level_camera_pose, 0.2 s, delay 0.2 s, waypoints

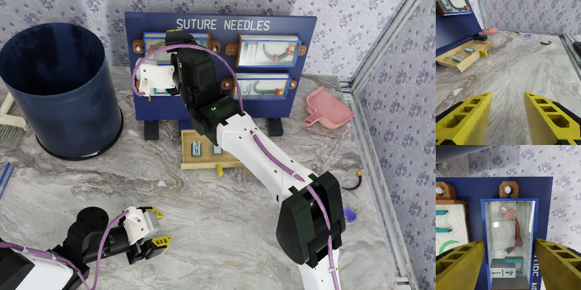R -40 571 579, -34 24 91, -3 -97 24, 70. L -43 786 240, 85 35 39, 41 0 -91, 46. Camera 841, 9 85 51, 99 -11 0
R490643395466524591497403524070 L489697310585535539541500409046

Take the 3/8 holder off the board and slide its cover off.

R490642392466524591497403524057
